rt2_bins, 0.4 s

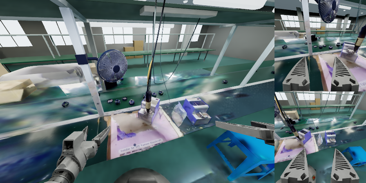R 247 -335 357, 77 -1 -64, -1 -100 0, 119. L 349 257 191, 94 1 -35, 1 -100 1, 119. Base. Camera 48 25 629, 85 1 -53, 0 -100 -1

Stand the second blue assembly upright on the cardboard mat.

0 128 128 128 128 128 128 3 128 128 128 128 128 128 3 142 129 120
